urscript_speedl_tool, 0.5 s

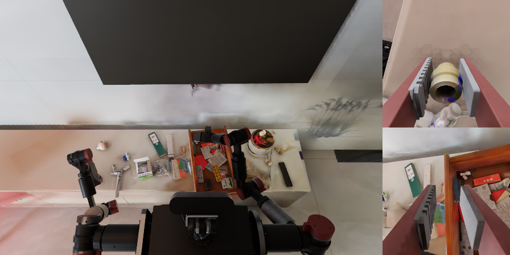R 43 959 600, -33 77 54, 94 34 8, 21. L -553 1201 465, 8 100 4, -50 0 87, 24. Camera 1236, -1 82 57, 100 1 0

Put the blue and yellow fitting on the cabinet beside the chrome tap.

speedl(in_tool([0.000, 0.000, 0.000, 0.00, 0.00, 0.00]), a=5) # right
rq_move(186) # right
speedl(in_tool([0.004, 0.001, 0.026, 0.00, 0.00, 0.00]), a=5) # left
rq_move(96) # left
